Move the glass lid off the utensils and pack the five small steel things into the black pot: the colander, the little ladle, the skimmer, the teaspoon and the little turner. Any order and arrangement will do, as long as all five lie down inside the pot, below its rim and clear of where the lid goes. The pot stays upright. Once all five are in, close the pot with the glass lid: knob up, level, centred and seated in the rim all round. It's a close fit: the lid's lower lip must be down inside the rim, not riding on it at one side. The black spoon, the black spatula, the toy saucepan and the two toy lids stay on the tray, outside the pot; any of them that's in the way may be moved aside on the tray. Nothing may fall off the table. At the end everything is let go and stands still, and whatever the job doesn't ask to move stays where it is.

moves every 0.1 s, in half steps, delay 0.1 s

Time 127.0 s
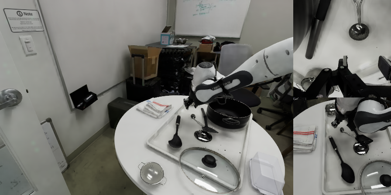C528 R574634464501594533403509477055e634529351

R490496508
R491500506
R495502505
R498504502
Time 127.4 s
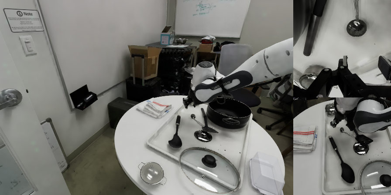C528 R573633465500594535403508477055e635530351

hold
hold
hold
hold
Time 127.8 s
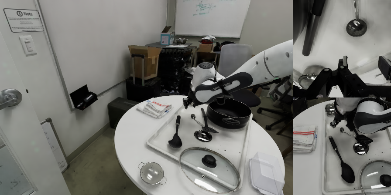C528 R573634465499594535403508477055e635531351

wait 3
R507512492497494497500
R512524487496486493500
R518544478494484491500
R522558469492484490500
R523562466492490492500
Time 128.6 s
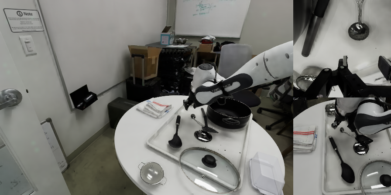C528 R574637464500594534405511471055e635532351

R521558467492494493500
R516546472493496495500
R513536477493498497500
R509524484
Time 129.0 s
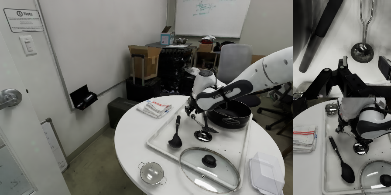C528 R577645460502595531406513468055e636536350

R508518488
R506512490
R505510493498498498500
R505506493
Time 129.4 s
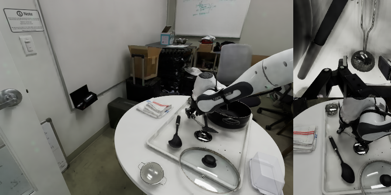C528 R578648458503595530406513467055e636537350

R503506495
R503504495
R503504495
R503504495498500500460
R503502495498500500460
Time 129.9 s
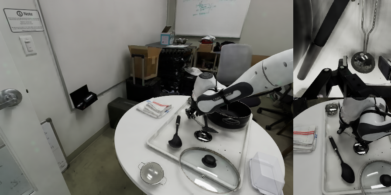C528 R578648458503595530407513467054e636537350

R503502495498500500460
R502502498498500500460
R503502497498500498465
R503502497498502498466
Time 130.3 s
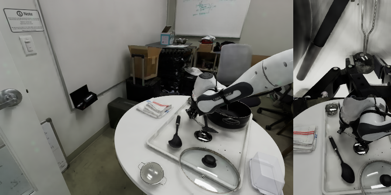C528 R578648458503595530407513467035e636537350

R503502497498502498466
R503502497
R503502497
R503502497
R503502497
hold
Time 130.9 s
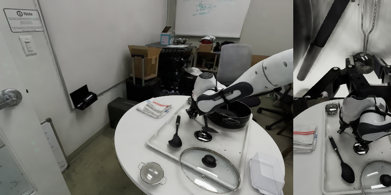C528 R578648458503596529407513467035e636537350

hold
hold
hold
hold
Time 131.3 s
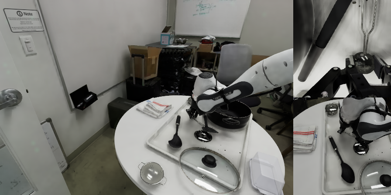C528 R579648458504596528407513467035e636537350

hold
hold
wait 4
R495484505504500501490
R492466512507500503490
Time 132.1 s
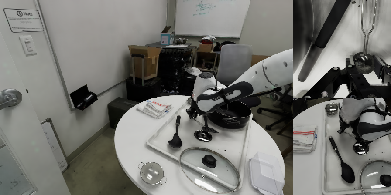C528 R578648458504596529407513467035e636536350

R486422521509500504490
R482382531512500508490
R489338525509500504490
R499312513
R528322496500508500490
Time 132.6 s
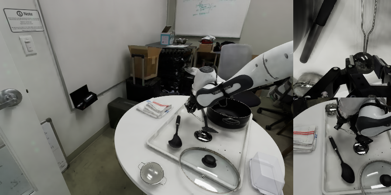C528 R574637463500594533406511468035e635529351

R555342480496512499490
R609392466490530500490
R652432456484546503490
R687460448481560506490
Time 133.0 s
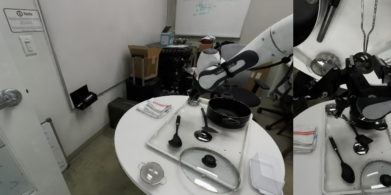C528 R580617465502595532403510476035e633509351

R703472445481568508490
R707470444483572508490
R705466445486574509490
R693466445487574507490
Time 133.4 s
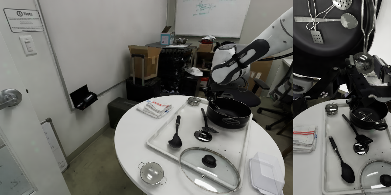C528 R608617461509597522401508507035e637496352

R683466445487572507490
R648492449489560505490
R619516453491550504490
R571554462495534503490
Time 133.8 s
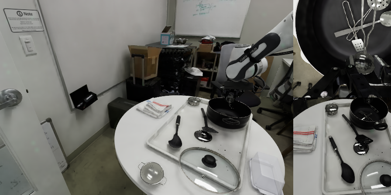C528 R634618457514598512408508539035e642490353

R539584471498520502490
R515594484501512504490
R503598497505506503490
R499576513507504505490
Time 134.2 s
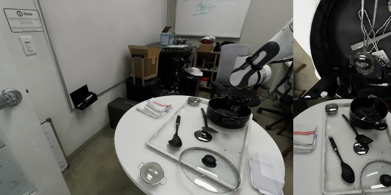C528 R641631451515599506413511548035e643494355

R499556523509504504490
R498538527509504504490
R498528527508504507490
R497522525508502507490
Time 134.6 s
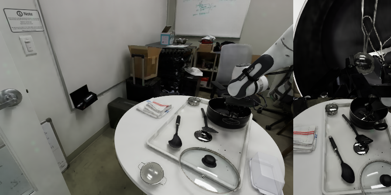C528 R641642450516599506413511548035e643503357

R497518523508502507490
R499508523507502505520
R498498521507502505520
R498490521507502505520
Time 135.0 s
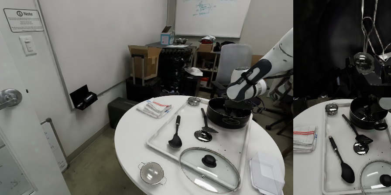C528 R641647451516599506413511548038e644507358

R498486519507504505513
R500486518507504505500
R500486516507504505500
R503488514507502505500
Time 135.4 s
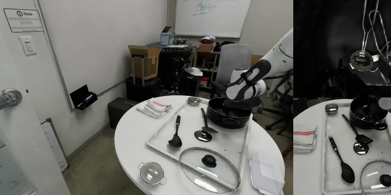C528 R641647452515599507413510549055e644508358

R504490507
R502492502
R501494496
R500496492
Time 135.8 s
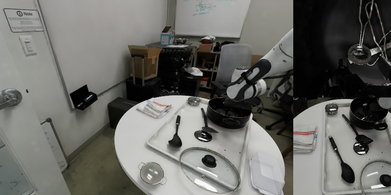C528 R641646454514599510414507550055e644508359

R500496492
R500496492
R498496492
R498494492
R499494494
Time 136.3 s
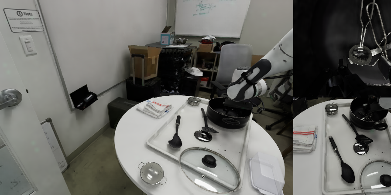C528 R641646454513599510414507550055e644507358

R500496498
hold
hold
hold
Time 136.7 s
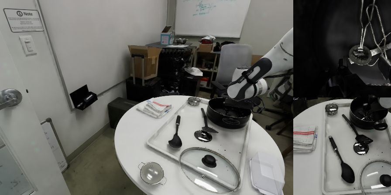C528 R641645453513599509413507549055e644506358

hold
R500484500
R500466502
R500426502
R502390500
R505356495
R506334489
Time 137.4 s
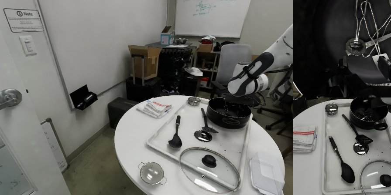C528 R640636455512599511413505549055e644500357

R493346469491496498500
R479366453489490498500
R449414427486480501500
R424452408484470501500
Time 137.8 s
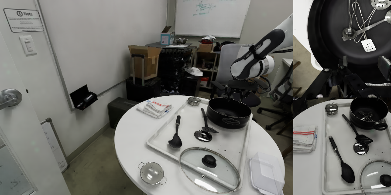C528 R637617455510599511412503548055e644485352

R400484391482462504495
R384502384483456506495
R378506385485454507494
R378504392488452509500
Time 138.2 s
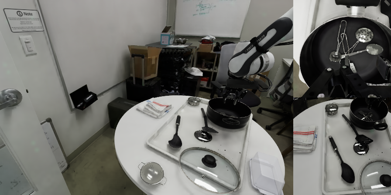C528 R619612438503600504405502530049e642476345

R379500398490452510500
R378500404492452512500
R379500408495454513495
R378502410495454515495
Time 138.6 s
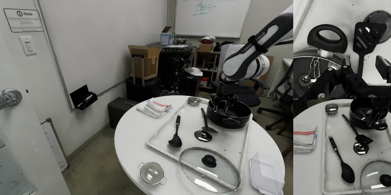C528 R597614420496600497400496505046e639473341

R378504410497454515495
R376506411498454517500
R374508413498456519500
R372510413498456519500
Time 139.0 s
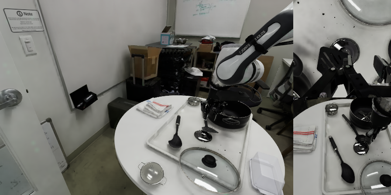C528 R576615402488599491403487480041e637472339

R369512418500458520495
R368518421500458520495
R364524423501460522495
R359528427501460522500
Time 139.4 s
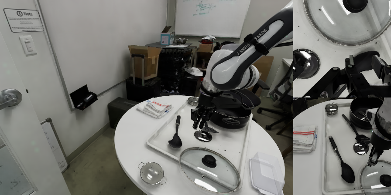C528 R557614385481597486412477458035e634473337

R352530430503460524500
R348532433504462526500
R356540444503466524500
R366550452505470521500
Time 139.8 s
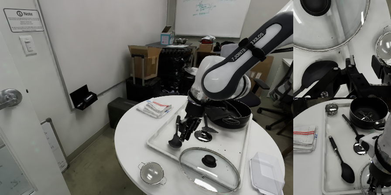C528 R537615367474594481428467439034e630478336

R394564476503480516500
R417578496505488511500
R442574517504496507500
R459566529
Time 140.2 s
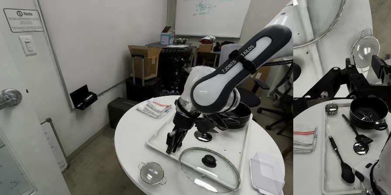C528 R523621357469592477439462431034e624486335

R471548537
R478532538
R481520537
R485516534
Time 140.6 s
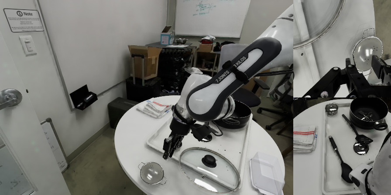C528 R520626356468592477440462430034e622492336

R487516534
R490516531
R493512526
R496506519
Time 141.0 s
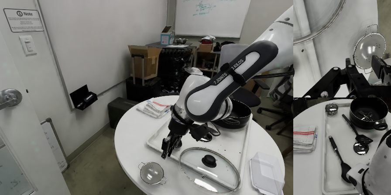C528 R519628359468592478440462429034e622494336

R496500511
R498496502
R502494498
R503496495
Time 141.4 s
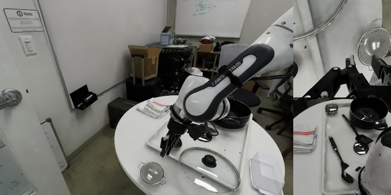C528 R518629361467592479439462430034e622497337

R503496493
R505496493
R505496495
R505496497
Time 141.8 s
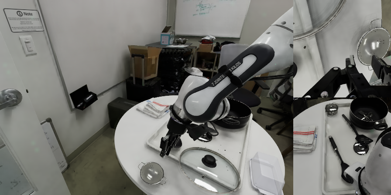C528 R518628361467592479439462431034e621497337

R506496499
R506496499
R506496499
R494510499500498498500
R484524500500494498500
R471544496500494498500
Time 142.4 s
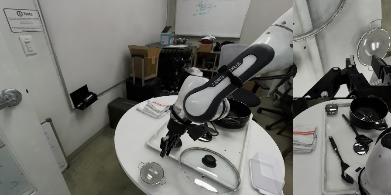C528 R518629361468592479439462430034e621497336

R458562497
R458576495
R462582494
R469572497
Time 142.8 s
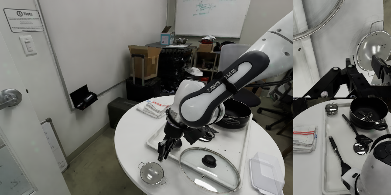C528 R516634359470593478440463429034e619502335

R473560500
R477546505
R479536507
R483528508
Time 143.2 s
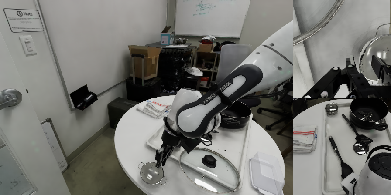C528 R514641357470593478440463429034e617509334

R485524505
R489520505
R489518505
R491516506500500502466
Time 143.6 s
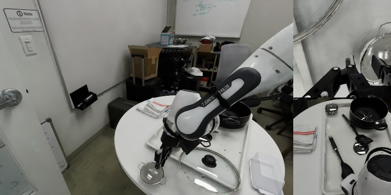C528 R513642357469593478441463429034e616511333

R491516506500500502466
R493516506500500502469
R493516504498500502478
R494512501498500502488
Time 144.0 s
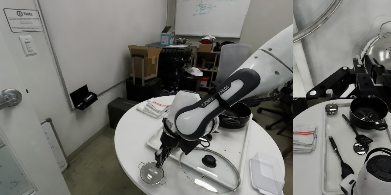C528 R512643358469593478441463428010e616512333

R496510499498500502493
R500510498500500502493
R501508496500498500493
R503508495
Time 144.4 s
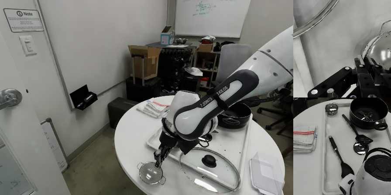C528 R511643359468592478441463429007e616513333

R503508495
R503508495
R503508495
R503508495
R503508495
R505508495
R505508495
R505508495
R505508495
R505508495
R505508495
R505508495
R505508495
R505508495
R505508495
R505508495
R503492497
R502478500
R515446513
R530412524
R558378549500508498493
R588352567499514496493
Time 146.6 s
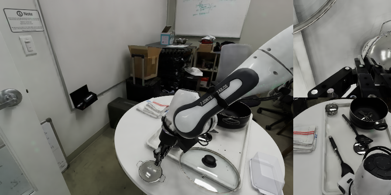C528 R511640361468592479441463429007e617511334

R625362583498536492493
R651382590500554490493
R666406592499568488493
R670424592502574489493
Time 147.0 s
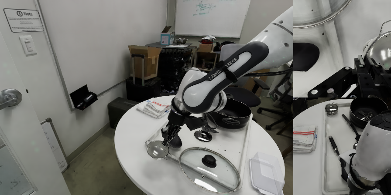C528 R523626376467593484429464440007e624496339

R667430590502578491493
R665430591503578495493
R661428591504580499493
R661426591504580501493
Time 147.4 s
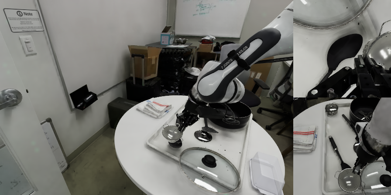C528 R543621393467594497411467469007e630484340

R661426591503580503493
R660426594503580505493
R662432593501578506493
R664438595501578506493
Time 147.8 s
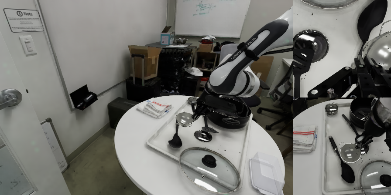C528 R563615410467594512406466505007e636477342

R668448592501574504493
R668456592500572502493
R667462590500570500493
R663466591500570500493
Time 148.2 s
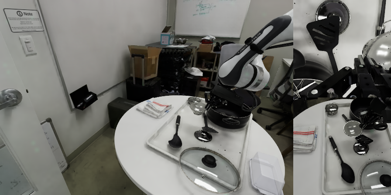C528 R586612428472593523414465538007e642474344

R661468589502568502493
R658470592502568502493
R645476589503566503493
R634484589503562505493
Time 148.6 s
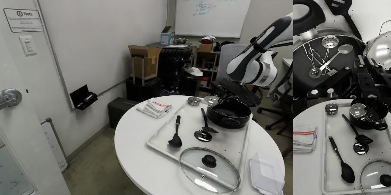C528 R607610441481593530428466560007e644474346

R604516573503552505493
R581544560503542505493
R549582536503528505493
R528606525503518505493
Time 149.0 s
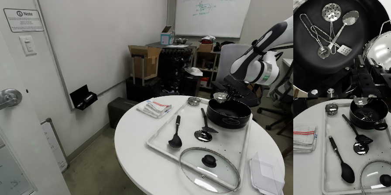C528 R626613453490593535447465577007e645479349

R516606517505512505493
R510596516505510505493
R508570517507506503493
R506546519507506503493
